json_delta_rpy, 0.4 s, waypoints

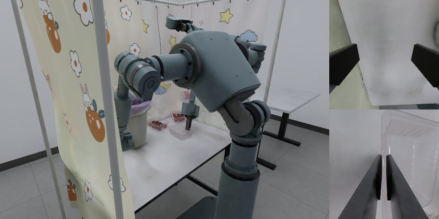R 334 -230 51, -22 38 -90, 8 92 37, 6. L 449 410 139, -1 -1 -100, 0 -100 1, 88. Camera -549 720 665, 72 -60 -34, -64 -77 0

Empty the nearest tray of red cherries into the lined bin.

{"right": {"rotation": {"roll": 0.2, "pitch": 0.1, "yaw": 0.0}, "grip": 0.27}, "left": {"position": {"x": 0.0, "y": 0.1, "z": 0.1}}}
